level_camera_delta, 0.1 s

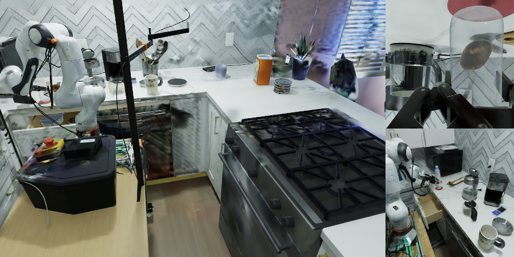R -1008 634 1621, 25 41 88, -97 3 26, 60. Camera 727, 0 50 86, 100 0 0

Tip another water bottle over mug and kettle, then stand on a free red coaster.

R492507501502503503460
